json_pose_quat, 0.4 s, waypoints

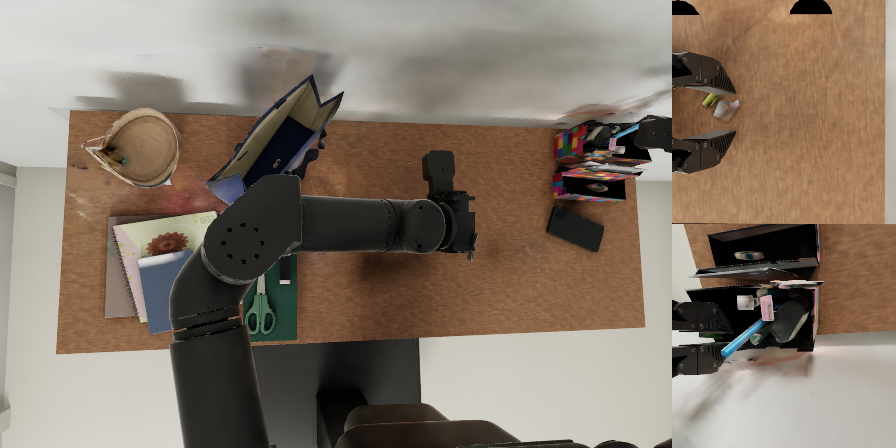R 567 -601 125, 31 -23 -92, 94 -4 33, 11. L 376 -90 42, 5 -1 -100, 1 -100 1, 47. Camera 301 204 848, 7 -16 -99, -1 -99 16
{"right": {"position": [0.567, -0.601, 0.125], "rotation": [0.194, 0.720, 0.665, 0.039], "gripper": 0.011}, "left": {"position": [0.376, -0.090, 0.042], "rotation": [0.004, 1.000, 0.004, 0.026], "gripper": 0.047}}

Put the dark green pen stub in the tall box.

{"right": {"position": [0.563, -0.603, 0.084], "rotation": [0.192, 0.720, 0.666, 0.033], "gripper": 0.000}, "left": {"position": [0.375, -0.089, 0.012], "rotation": [0.001, 1.000, 0.003, 0.024], "gripper": 0.048}}
